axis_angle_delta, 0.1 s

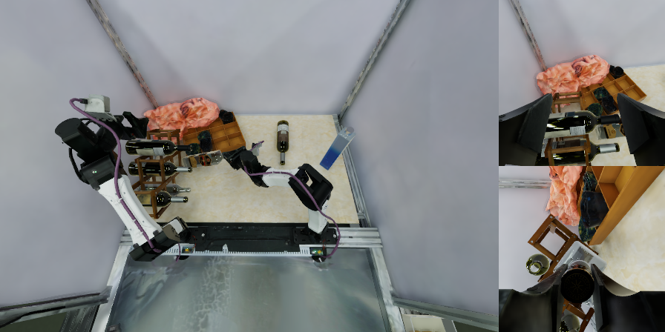R 361 113 155, 77 57 -30, -16 -28 -95, 28. L 309 391 484, 99 -10 -7, -11 -99 -1, 86. Camera -140 -20 973, 47 2 -88, 1 -100 -2

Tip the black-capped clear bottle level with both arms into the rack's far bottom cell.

right position: -0.1 -0.1 -0.2; rotation: -0.80 0.30 0.52 0.3; gripper: 0.0
left position: 0.1 0.8 1.9; rotation: -0.28 -0.95 -0.15 3.3; gripper: 8.7
